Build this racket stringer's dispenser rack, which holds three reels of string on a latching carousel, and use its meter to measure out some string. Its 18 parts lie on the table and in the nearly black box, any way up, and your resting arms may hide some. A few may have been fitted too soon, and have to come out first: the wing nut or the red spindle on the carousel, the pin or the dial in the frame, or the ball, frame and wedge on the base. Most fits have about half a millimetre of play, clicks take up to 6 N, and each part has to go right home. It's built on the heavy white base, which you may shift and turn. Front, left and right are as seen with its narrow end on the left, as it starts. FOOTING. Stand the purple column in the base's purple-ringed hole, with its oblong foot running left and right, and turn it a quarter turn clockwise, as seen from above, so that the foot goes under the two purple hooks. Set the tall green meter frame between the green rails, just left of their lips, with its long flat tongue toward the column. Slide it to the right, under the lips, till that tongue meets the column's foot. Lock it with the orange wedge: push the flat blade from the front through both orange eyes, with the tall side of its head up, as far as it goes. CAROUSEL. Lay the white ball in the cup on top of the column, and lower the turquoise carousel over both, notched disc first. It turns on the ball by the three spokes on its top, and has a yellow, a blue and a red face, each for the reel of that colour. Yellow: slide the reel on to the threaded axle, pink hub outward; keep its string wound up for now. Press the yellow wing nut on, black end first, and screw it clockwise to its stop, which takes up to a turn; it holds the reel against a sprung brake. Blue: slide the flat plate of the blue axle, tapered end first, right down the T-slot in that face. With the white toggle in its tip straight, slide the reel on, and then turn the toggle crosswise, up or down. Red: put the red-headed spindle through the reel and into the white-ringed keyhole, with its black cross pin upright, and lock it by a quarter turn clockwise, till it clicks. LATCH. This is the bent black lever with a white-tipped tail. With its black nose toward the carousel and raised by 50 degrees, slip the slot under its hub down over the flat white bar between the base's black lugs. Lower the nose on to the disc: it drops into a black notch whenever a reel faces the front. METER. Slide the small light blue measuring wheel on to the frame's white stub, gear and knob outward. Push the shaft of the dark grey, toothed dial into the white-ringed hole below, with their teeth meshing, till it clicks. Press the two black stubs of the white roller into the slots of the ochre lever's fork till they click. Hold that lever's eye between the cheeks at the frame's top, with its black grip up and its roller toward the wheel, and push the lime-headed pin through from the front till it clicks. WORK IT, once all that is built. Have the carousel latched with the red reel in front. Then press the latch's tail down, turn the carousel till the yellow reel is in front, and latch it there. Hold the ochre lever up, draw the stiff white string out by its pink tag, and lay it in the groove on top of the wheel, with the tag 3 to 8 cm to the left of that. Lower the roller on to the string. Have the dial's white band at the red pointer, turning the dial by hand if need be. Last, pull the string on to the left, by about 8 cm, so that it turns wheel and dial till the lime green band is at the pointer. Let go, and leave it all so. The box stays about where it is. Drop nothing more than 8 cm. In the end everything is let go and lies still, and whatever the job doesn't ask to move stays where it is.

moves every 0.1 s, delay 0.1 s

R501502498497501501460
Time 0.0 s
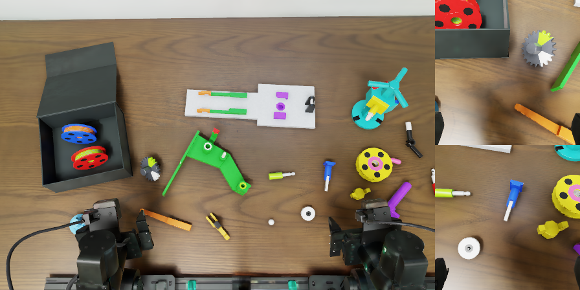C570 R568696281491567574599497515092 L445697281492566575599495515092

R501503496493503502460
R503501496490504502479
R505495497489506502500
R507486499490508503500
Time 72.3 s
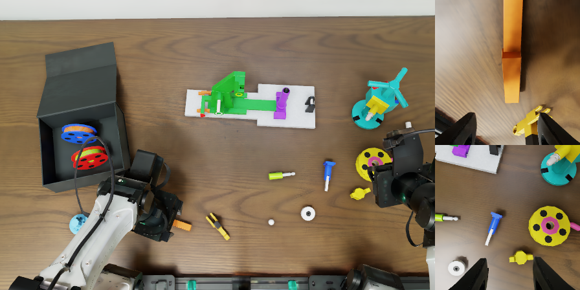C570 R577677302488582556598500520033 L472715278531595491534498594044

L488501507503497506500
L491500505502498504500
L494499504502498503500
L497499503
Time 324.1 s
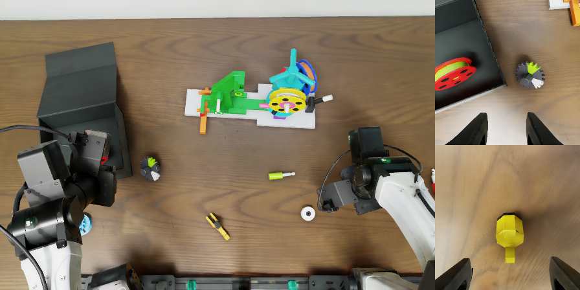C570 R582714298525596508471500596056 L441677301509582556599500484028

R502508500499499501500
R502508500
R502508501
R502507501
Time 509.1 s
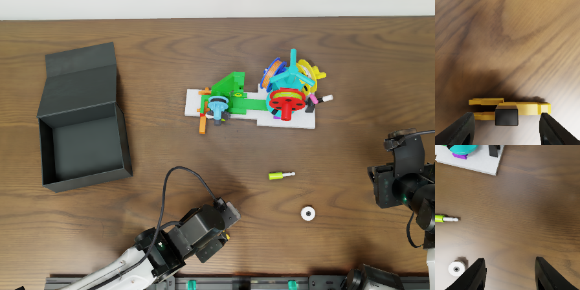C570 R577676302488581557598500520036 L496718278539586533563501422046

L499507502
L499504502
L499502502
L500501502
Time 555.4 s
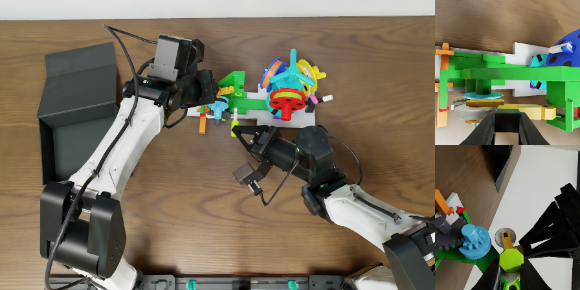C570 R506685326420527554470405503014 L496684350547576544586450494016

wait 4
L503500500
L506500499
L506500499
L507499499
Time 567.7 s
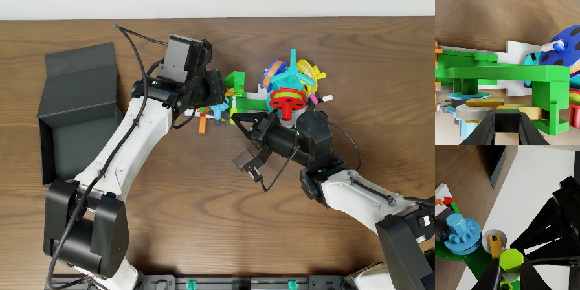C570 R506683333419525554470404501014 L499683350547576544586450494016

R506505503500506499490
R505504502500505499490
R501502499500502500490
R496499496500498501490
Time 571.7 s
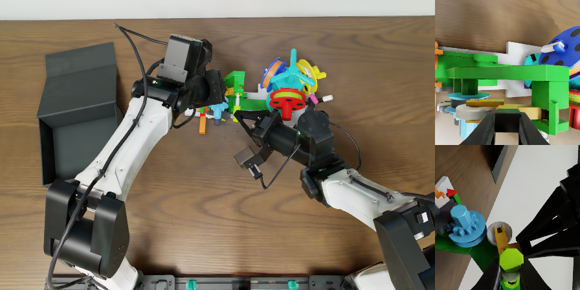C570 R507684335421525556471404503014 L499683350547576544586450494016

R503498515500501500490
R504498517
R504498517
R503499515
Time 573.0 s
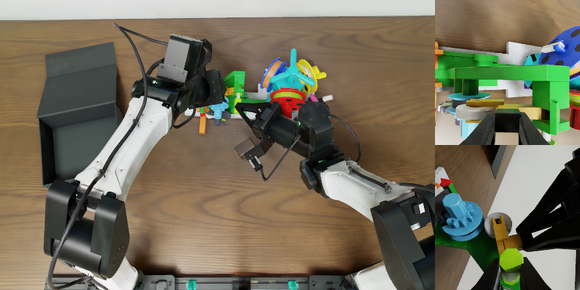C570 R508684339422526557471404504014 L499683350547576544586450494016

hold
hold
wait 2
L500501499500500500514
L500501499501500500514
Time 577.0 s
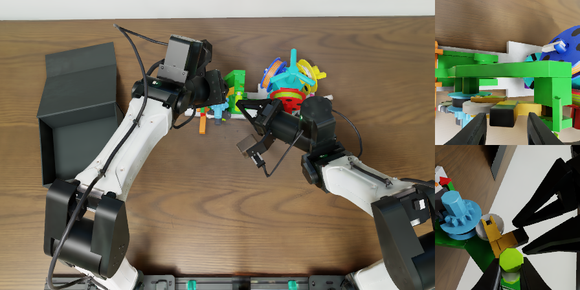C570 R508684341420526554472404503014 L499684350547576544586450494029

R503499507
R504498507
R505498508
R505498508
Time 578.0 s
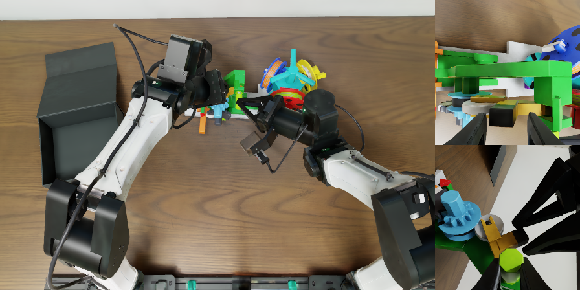C570 R508684341417525550472404503014 L499684350547576544586450494029

R505498508502503499490
R497499501501500500490
R492500495500498500490
R489501492499496500490
R493500496499498500490
R497499499500499500490
R500499501500500500490
R502498502500501500490
R503498503
R503498506
R504498509
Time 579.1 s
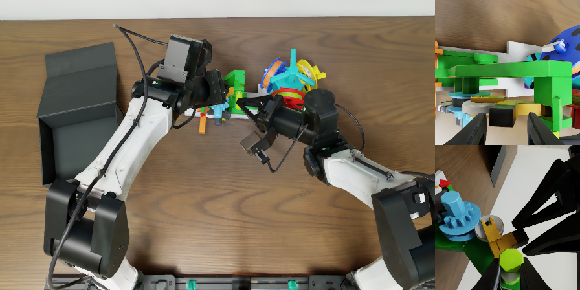C570 R508684341417526549472404503014 L499684350547576544586450494029

R505498510501502500490
R506497511502504500490
R506497511502505500490
R506497511502505500490
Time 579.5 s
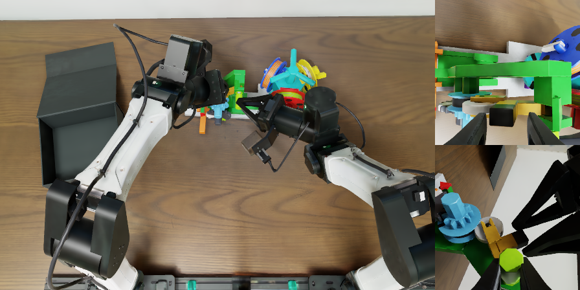C570 R508684341415525547473404503014 L499684350547576544586450494029

R506497511502505500490
R506497511502505499490
R506497511502505499490
R506497511502505499490
R506497511502505499490
R506497511502505499490
R506496512502506500490
R507496512502506500490
R508496513502507500490
R508495514502507500490
R508495514502507500490
R508495514502507500490
R508495514502507500490
R508495514503507500490
R508495514502507500490
R508495514502507500490
R508495514502507500490
R508495514502507500490
R508495514502507500490
R508495514502507500490
R510496516502509499490
R512496517503510499490
R512496517503510499490
R511496517502510499490
R511496517502510499490
R512496517503510499490
R511496517503510499490
R511496517502510499490
R512496517502510499490
R512496517502510499490
R512496517502510499490
R511496517503510499490
R513498519502511498490
R515500520501513498490
R517502521500514497490
R518504523500515497490
R520506524499516497490
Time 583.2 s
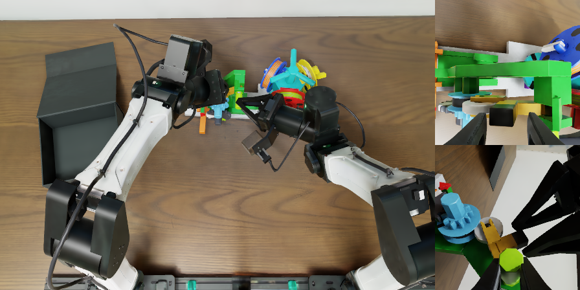C570 R508684342415525546473404503014 L499684350547576544586450494029

R521508524499517496490
R521508523499517496490
R520507521499516497490
R520507521499516497490
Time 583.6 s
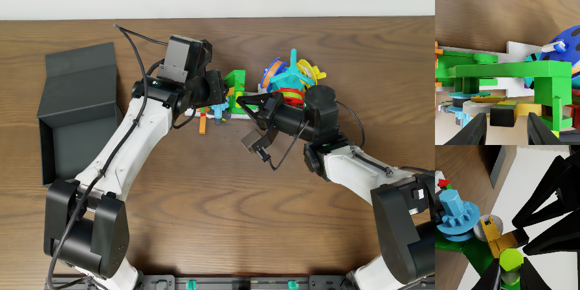C570 R508684343416525547473404503014 L499684350547576544586450494029

R520507521499516497490
R520508521498516497490
R520508521499516497490
R520507521499516497490
R520507521499516497490
R521508521499516497490
R520508521498516497490
R516506517499513497490
R513505514499510498490
R511503511499508498490
R510503511499508498490
R509503509500507499490
R506502507500505499490
R504501505500504499490
R502500503500502500490
R501500501500501500490
R501500501500501500514
R501500501500501500514
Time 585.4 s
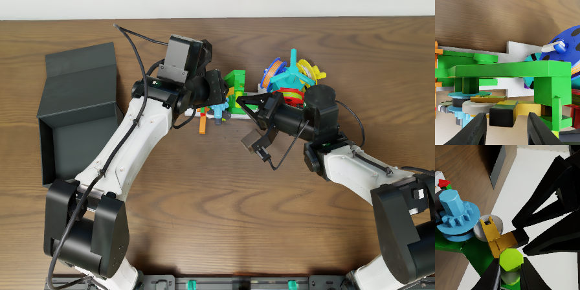C570 R508684343416526547472404503015 L499684350547576544586450494029

R501500501500501500511
R498506495
R497506494
R497506494
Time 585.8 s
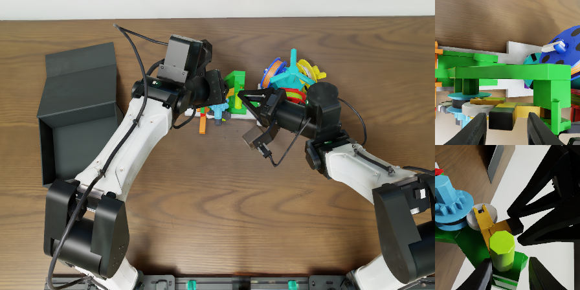C570 R509682344417524549473404501027 L499684350547576544586450494029

R497506494
R498506495
R499506495
R499506495
R499505496
R499503497
R499502498
R499502498
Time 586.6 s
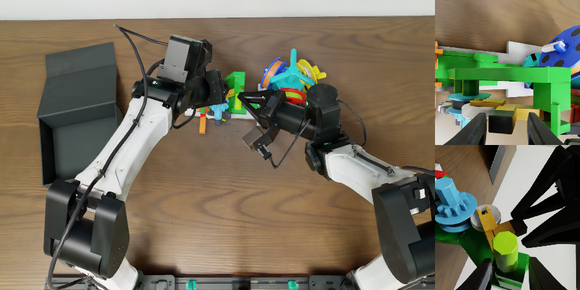C570 R509683344416525549472404502027 L499684350547576544586450494029

hold
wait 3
R509501488498499500500
R517503475496497500500
R515498478498497500500
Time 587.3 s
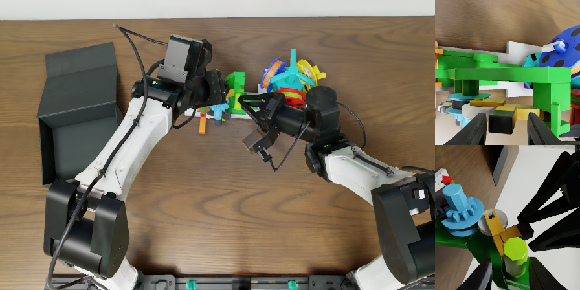C570 R509685343417526548472404504027 L499684350547576544586450494029

R520487481
R525475484501498501500
R527469486503499501500
R526465484504499502500
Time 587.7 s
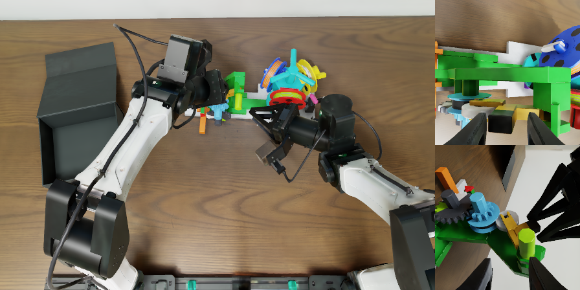C570 R517684335417530546472405512027 L499684350547576544586450494029

R527469480502499502500
R528470478500499502500
R532461476499500503500 L490488495501499499500
R536454474498501504500 L481475491501499497500
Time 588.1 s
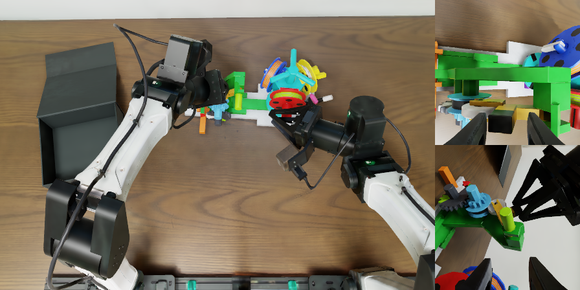C570 R525677330417531547473405516027 L499684350547576544586450494029

R535459477496502505473 L489466484500497497500
R531467482495502506473 L499465482498495497500
R526483490491503506492 L518479488493490496500
R524492495488503507500 L531493496489484495500
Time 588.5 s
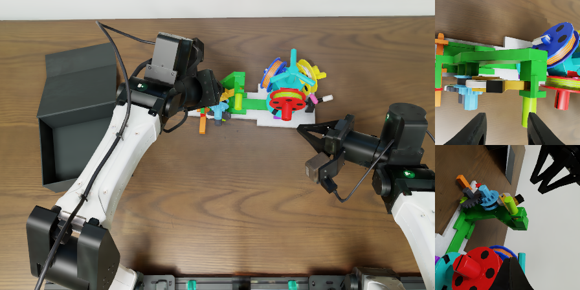C570 R539671321419536546480409536000 L497673344548576544585448497029

R524493504488505506500 L539500499487480494500
R527495511487506506500 L539506503486477494500
R528498519488506506500 L538510505485475494500
R529500526489506505500 L538510507486474493500
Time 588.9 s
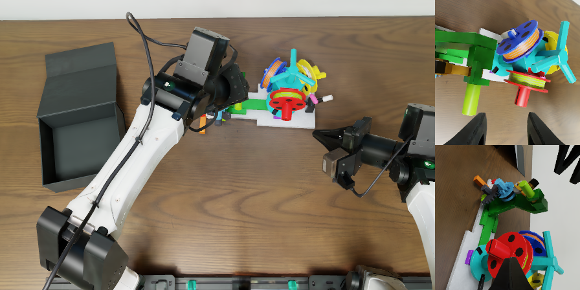C570 R547674320421542544489419558000 L511667341548576544580442513029

R520497521494504504500 L525511508490479495500
R519497525494504504500 L524511508490479495500
R521498530492506504500 L527511509490479495500
R520498529493506504500 L526512508491482495500
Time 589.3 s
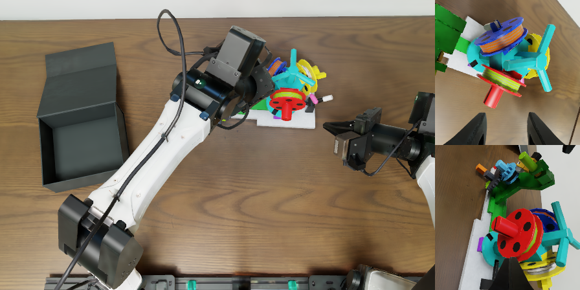C570 R554678327422546543496428569000 L522665342545576547572438531029

R519501531492506505500 L527515506491483495500
R520502535490507506500 L527515508491482495500
R520503536490507506500 L527514508492483495500
R519507536489507506500 L529519508492483495500
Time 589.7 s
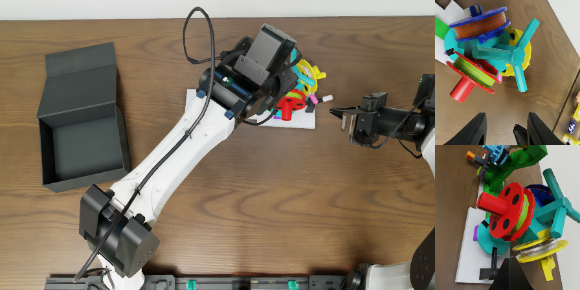C570 R559681337422547542503436577000 L532663343545575549561434544029

R517509537489507505500 L529523509492483495500
R517512539489508505500 L530525510492483495500
R515518535490507505500 L524532512493487498500
R512520531491506505500 L515534515494490500500
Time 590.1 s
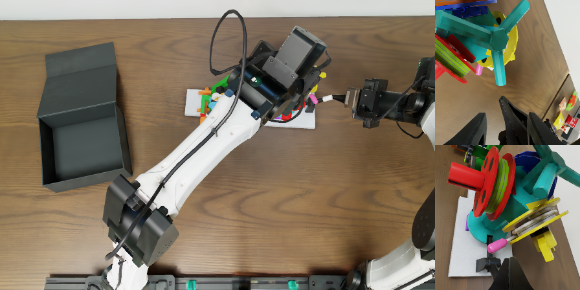C570 R562687347423549540511448585000 L542665344544574551550433555029

R509519527493505504500 L509534516496493502500
R507515523495504503500 L507531515497495502500
R506506517498503502500 L505525512498497502500
R505504513 L504520509499497502500
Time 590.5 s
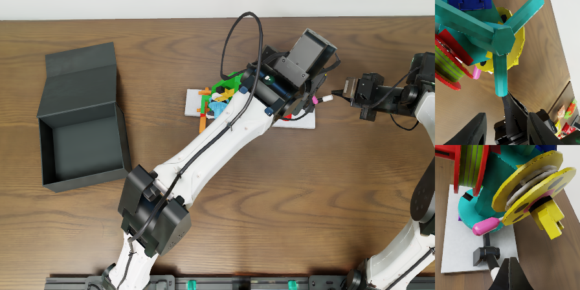C570 R565695353423550540517457588000 L545670347542575550546434559029

R503505510 L503517508
R503507509 L502517508
R502508507 L502517507
R501509505499501501500 L502518507
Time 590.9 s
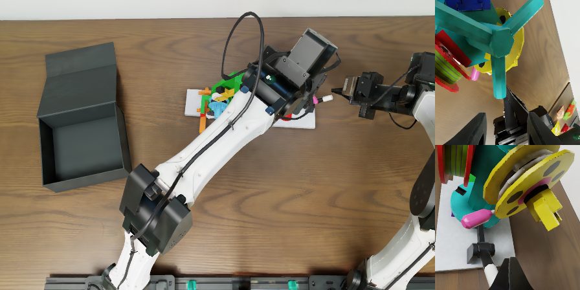C570 R565697356424550541519457588000 L546670347542575551546434560029

R500509504 L501517505
R500510503 L500510503
R498513501 L500503501
R499512500
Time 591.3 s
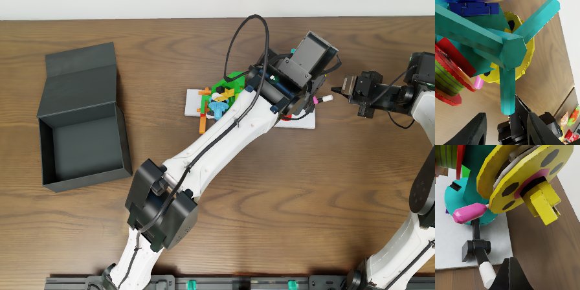C570 R566699358424550542520456588000 L546675349540577550546436561029

R498508499
R499505499
R499504499
R499504500
R499504500
R499504500
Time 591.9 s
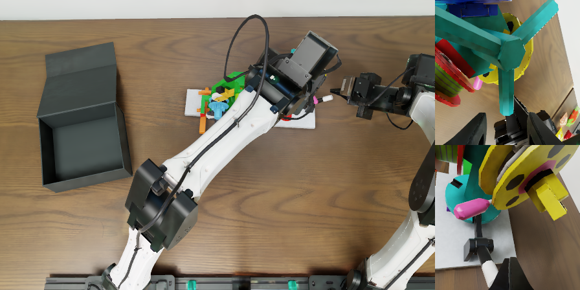C570 R566700357424550542520457588000 L546675349540576551546436561029

hold
hold
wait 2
R498502500 L501504503
R497506500500499499500 L502508507499499500500
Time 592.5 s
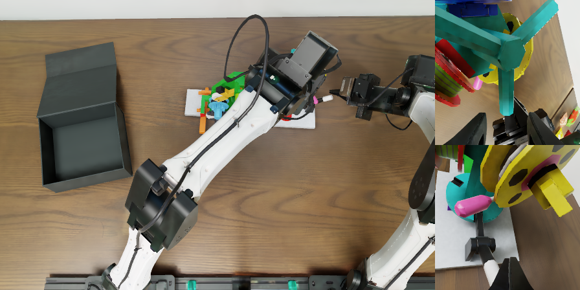C570 R566702358424550541520457588000 L546675349540576551546435561029

R501510499 L504511509
R505512499 L505513510
R507510499500501499500 L503509509
R507508500 L503504509500500498500
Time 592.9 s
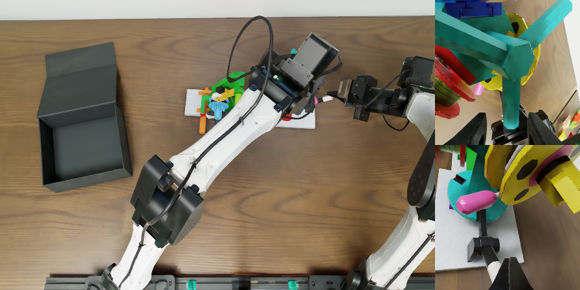C570 R565705357423550540520459589000 L547679351539578550546437562029

R506506500 L504502509
R506507499 L505503509
R506506499 L504504507
R507507499 L502502505
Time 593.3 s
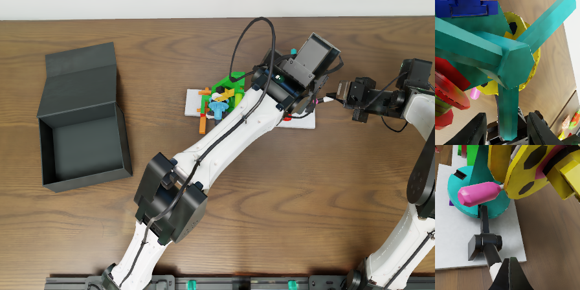C570 R565706357423550540519458589000 L549680352539577550546436562029

R508508499 L501500504
R509508499 L501498504
R509506499 L501498504499500498486
R508503500 L501499503499500499486
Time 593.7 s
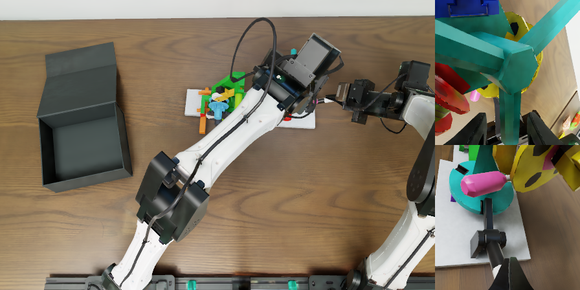C570 R565708357423551540519459589000 L549681352539577550546436562026

R507501500 L501500502499500499493
R507500500
R507501500
R507501500 L498501501
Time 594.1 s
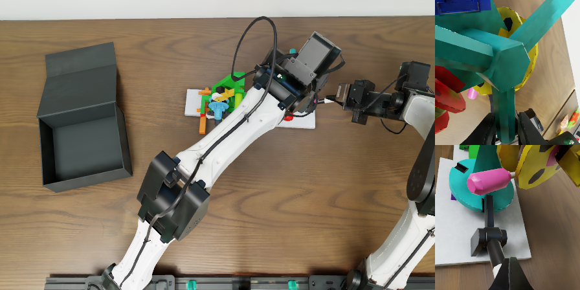C570 R565709357424551540519459589000 L550680353540576551545435561016

R506500500 L498501501
R503500500 L497501501
L498501501
L498501501
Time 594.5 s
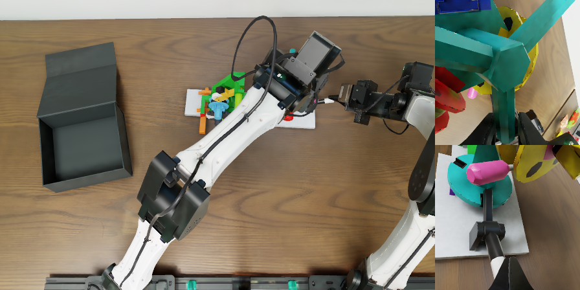C570 R567709357424551541520458588000 L550680353541576550545436562016

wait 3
L497502494501503503500
L494503489501506505500
L492504487504511508500
L490501486507515510500
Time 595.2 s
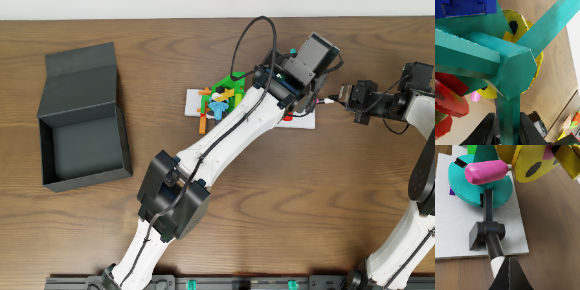C570 R567709357424551541519458588000 L549682352540577549548437561016

L488496487510518512500
L486492489511520513500
L486492489512522513500
L486491490513523513500
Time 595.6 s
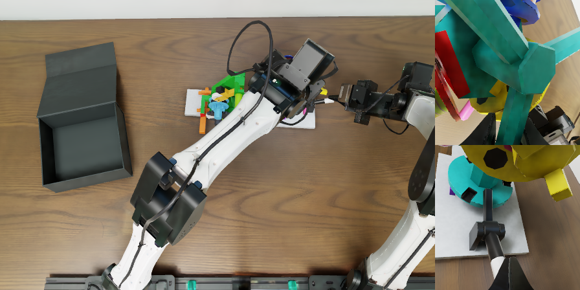C570 R567709357424551541519458588000 L546684350539579548563440549016

L486490491514523513500
L486489492514523513500
L486487494514524513500
L486487494514524513500
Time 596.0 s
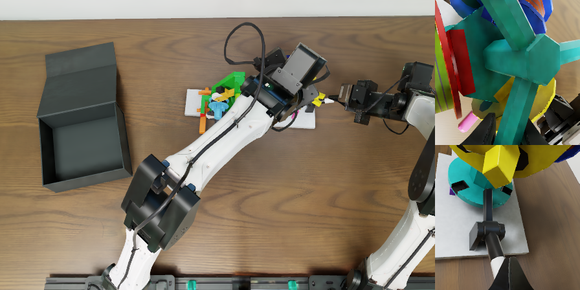C570 R567709357424551541519458588000 L543685348538580547579446528016

R497487505504499499500 L488486495514523512500
R493473511507498498500 L489486495514523512500
R492469512508497497500 L491486496512518509500
R494466512508498497500 L491485497513519509500
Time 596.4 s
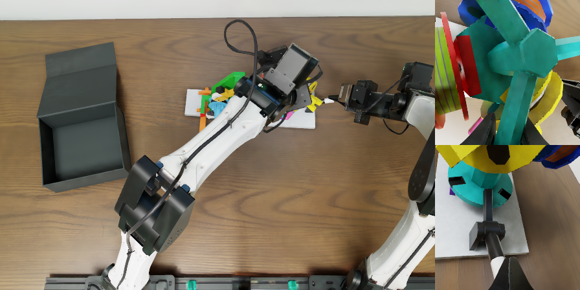C570 R567709357424551541519458588000 L540685347538580546589455506016

R494463511508498497500 L490485497513520510500
R494463510508499497500 L489485498514522511500
R494464510507499498500 L489485498515523512500
R493465508506499498500 L489485498515524512500
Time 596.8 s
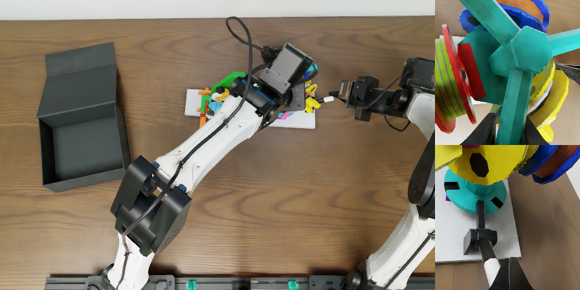C570 R566705358424551542518455588000 L537686348538580546593465486016

R494465508506499498500 L490484498515524512500
R494460510507500498500 L490484499515524512500
R494456512508500498500 L491484499515524512500
R498472505504501499500 L492484499515523511500
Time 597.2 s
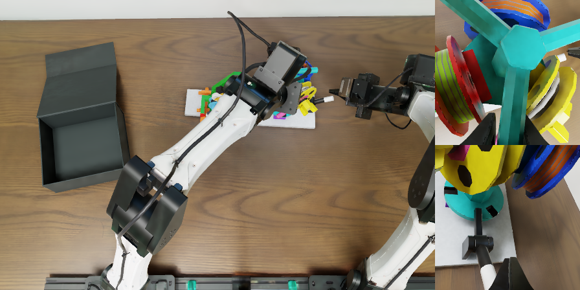C570 R566701358425551542518455587000 L535686348537580546591479463016

R502489499500502500500 L493484499514521510500
R504502495496502501500 L493484498512518508500
R502503495496502501500 L495484497510513505500
R502501497497502501500 L494484498510515506500
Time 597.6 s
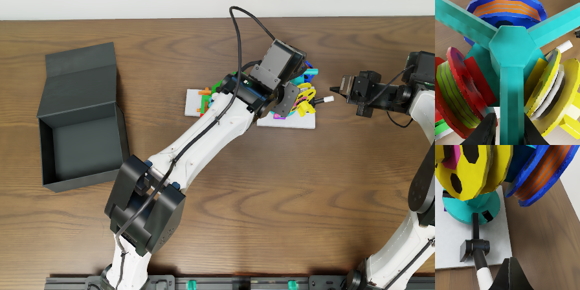C570 R566700358425551542518455588000 L533686349537580546584492446016

L493484499512518508500
L495481505514521509500
L498479508515521509500
L501479507514517507500
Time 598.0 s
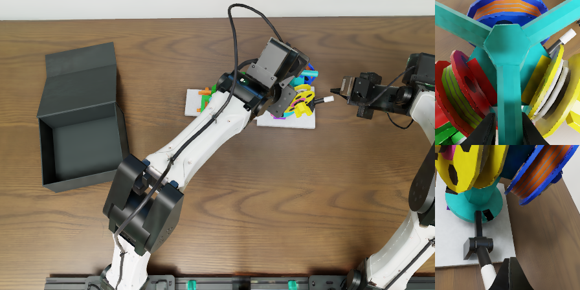C570 R566700357425551542519456588000 L532686350538580546575503434016

L501480507514518508500
L500484506513520509500
L498485507514521510500
R500498500 L498488507513521511500
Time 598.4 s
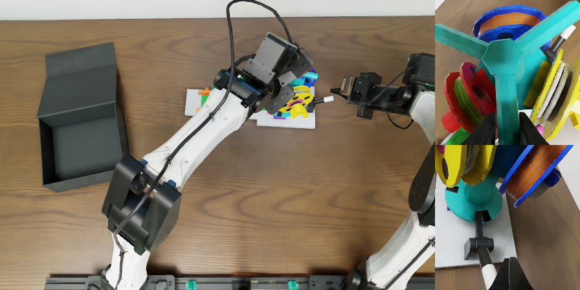C570 R566700357425551542520458588000 L531683352539579548562517423016

R500498500 L498491505512519510500
R500498500 L500492504511518509500
R500498500 L500495503509515508500
R500498500 L501495504508513507500
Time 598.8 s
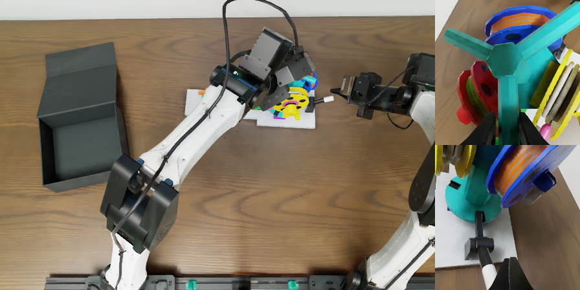C570 R566700357425551542520458588000 L530682354539578549546530416016

R500498500 L501495504507511505500
R500498500 L501495503506510505500
R500498500 L501496503505509504500
R500498500 L502496502504508503500
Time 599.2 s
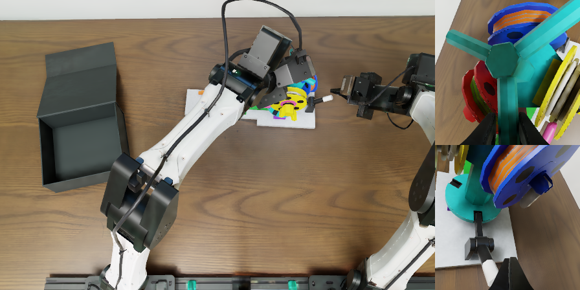C570 R566700357425551542520458588000 L530681355539578549536536414016

R500498500 L501496502503506502500
R500498500 L502496501503505501500
R500498500 L502496501502503500500
R500498500 L501496500502502500500
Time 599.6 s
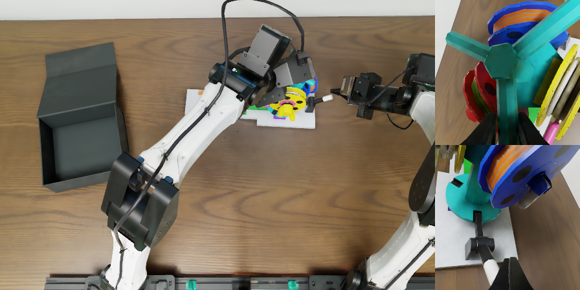C570 R566700357425551542520458588000 L530681355539578549531539413016

R500498500 L501496501
L501496501
L501496501
L501496500
